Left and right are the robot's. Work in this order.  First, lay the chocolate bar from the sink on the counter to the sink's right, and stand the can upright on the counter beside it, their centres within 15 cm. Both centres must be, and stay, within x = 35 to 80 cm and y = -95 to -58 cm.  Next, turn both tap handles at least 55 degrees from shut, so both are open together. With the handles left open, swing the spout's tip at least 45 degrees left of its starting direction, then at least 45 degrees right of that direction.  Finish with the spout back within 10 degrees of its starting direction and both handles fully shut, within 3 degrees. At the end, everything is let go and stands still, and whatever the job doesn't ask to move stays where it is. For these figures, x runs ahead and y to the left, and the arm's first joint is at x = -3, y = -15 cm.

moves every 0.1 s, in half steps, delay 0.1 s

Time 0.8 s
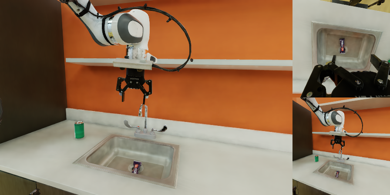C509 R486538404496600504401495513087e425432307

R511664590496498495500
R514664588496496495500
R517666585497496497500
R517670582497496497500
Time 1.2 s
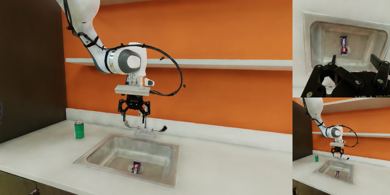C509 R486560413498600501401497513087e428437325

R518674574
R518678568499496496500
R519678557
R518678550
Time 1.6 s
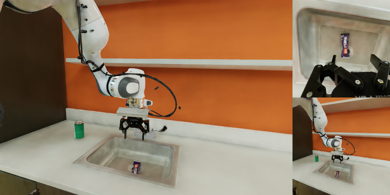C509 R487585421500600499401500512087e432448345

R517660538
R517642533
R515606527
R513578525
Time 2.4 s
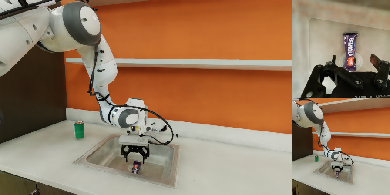C509 R488617425501600498401501512087e439468363

R503498513
R502500512
R502500509
R501502504
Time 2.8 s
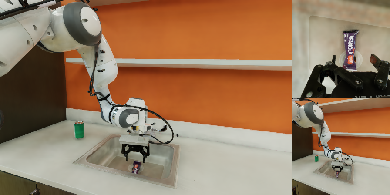C509 R489617426500600500401500511087e439468362

hold
hold
hold
hold
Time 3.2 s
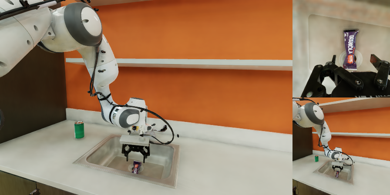C509 R489617427500600500401500511087e440468362

hold
hold
hold
R500518503499498498486
R500538506499498498486
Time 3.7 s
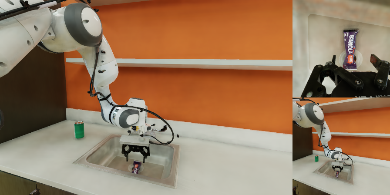C509 R489617427500600500401500511087e440469363

R501558507499496498482
R501574510497496500492
R502570509500498500494
R505560509
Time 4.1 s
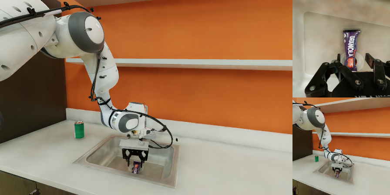C509 R488625427500600499400500510067e441473365

R506538508
R507518505
R505504506
R502496506
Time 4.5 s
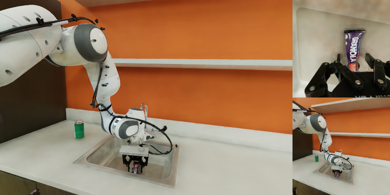C509 R488631427501600500400501510067e442479367

R501496504500498500460
R498498501498498501460
R499498498498500501460
R497500497498500501460
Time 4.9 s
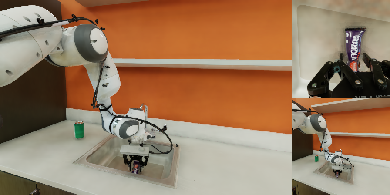C509 R489631428501600500400501509045e442479368

R497500497498500501460
R497500497498500501465
R497482497498500501471
R499462496498500501471
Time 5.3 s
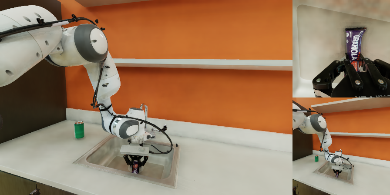C509 R489631428501600500400501509029e442478367

R500424494498500501471
R505388491
R516348479
R524322464
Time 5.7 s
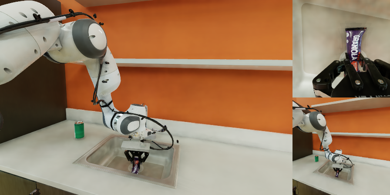C509 R491621431500600502400500510029e441473364

R529326450494502500490
R528340443
R518378443
R512410448
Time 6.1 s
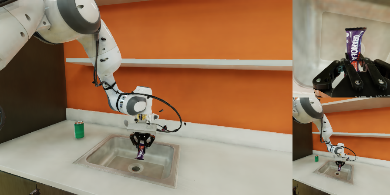C509 R497600429499600502401499511029e440461357

R499448459
R493474467
R491488471
R491492474
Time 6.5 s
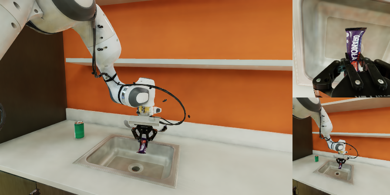C509 R499592426499600501401499512029e439456352

R494492477
R493488482
R495488488
R498490494
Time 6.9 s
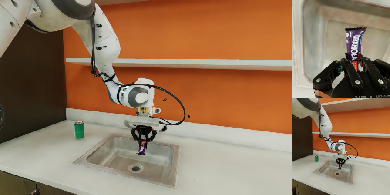C509 R498592423500600499400500510029e438455352

R499494498
hold
hold
R501504502
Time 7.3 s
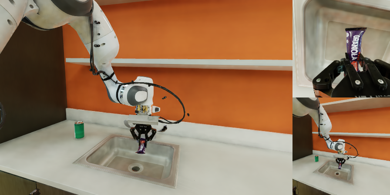C509 R497591423500600499401500510029e438454351

R501504502
R501504502
R503504503
R503504503
R503504503
R503504503
R503504503
R503504503
R503504503
R503502503
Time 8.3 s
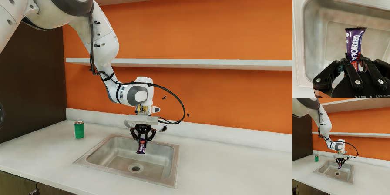C509 R497591423500600499401500511029e438454351

R503502503
R504500505
R504500505
R519498495
R533498483502502499490
R564498462502504499490
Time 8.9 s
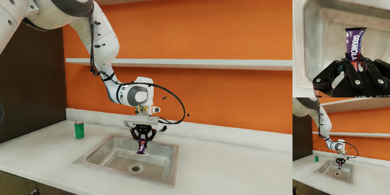C509 R499591422500600499401500512029e439454351

R589496444501504502490
R622494424501504502490
R640492411501504502490
R650492405503506503490
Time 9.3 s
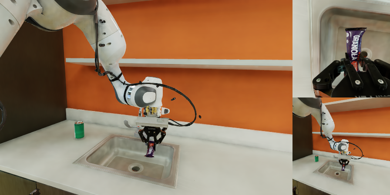C509 R514590412501600498401502516029e444455348

R652492404503506503490
R650494408504506505490
R648496412505504503490
R648498418505504503490
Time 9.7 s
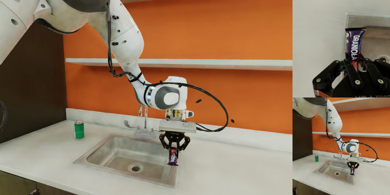C509 R538588395502600498402502521029e454457344

R648498418505504503490
R651500418505506503490
R655500420505506503490
R654506423507504505490
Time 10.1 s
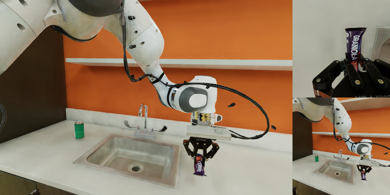C509 R558587381502600497403503525029e463462341

R651510425507504505490
R627538443507502502490
R606562461507500502490
R566578489507498502490
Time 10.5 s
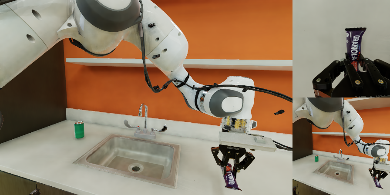C509 R579588366501600497404502529029e474471337

R537582510507498502490
R518570521508496504490
R512554524508496501490
R512530521510496499490
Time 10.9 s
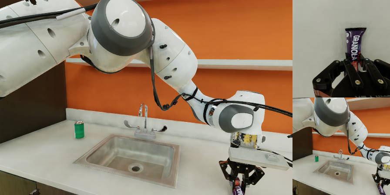C509 R584600364500600496404501529029e480482337

R513514515510498499490
R513502513512498498490
R510500512510498499490
R509502511510498499490
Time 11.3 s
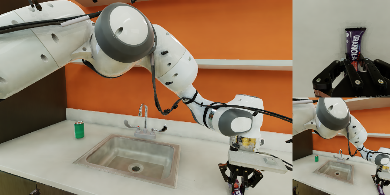C509 R585602365500600496404501529029e481484338

R507504512510498499490
R506504508508498501531
R507504505507498499531
R505502503504500499531
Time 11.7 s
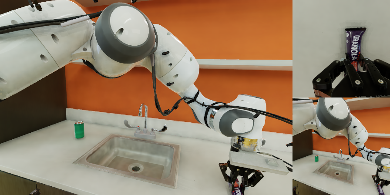C509 R585602366500600499404500529033e481484337

R503502503502500499523
R500502503499500498514
R500502503499500498505
hold
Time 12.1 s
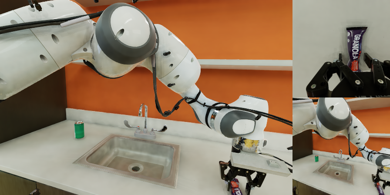C509 R586602366500600501404500528060e481484336

hold
hold
hold
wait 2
R499500496
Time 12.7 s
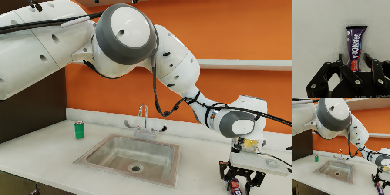C509 R586602367500600501404500528060e481484337

R499500496
R499500496
R499500496
hold
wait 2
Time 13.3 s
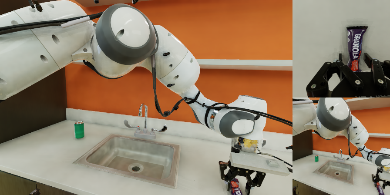C509 R586602366500600500404500528060e481484337

R494482500500500500528
R494464500500502500528
R485426504500500500526
R477394506501500502516
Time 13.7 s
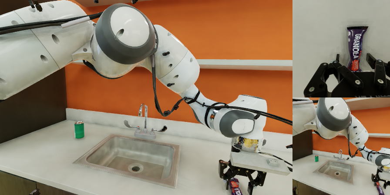C509 R586601366501600500404501528076e481483337

R443366519503498503506
R408352527502498506500
R363372545501494507500
R328398556502492509500
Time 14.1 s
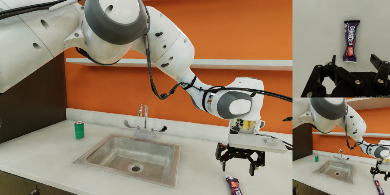C509 R584585371504600502404503527087e475474337

R304436562504490507500
R297464563504490505500
R299478562504488502500
R301484562506488500500
